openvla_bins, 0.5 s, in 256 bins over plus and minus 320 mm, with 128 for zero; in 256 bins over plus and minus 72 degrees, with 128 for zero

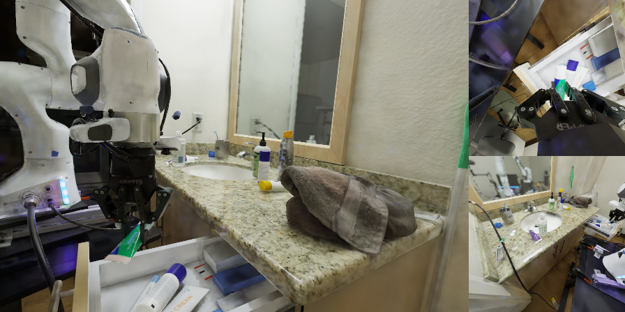R -179 143 419, -4 99 14, 100 5 -2, 29. Camera 208, 6 -99 -14

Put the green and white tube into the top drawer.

125 150 131 128 128 128 1
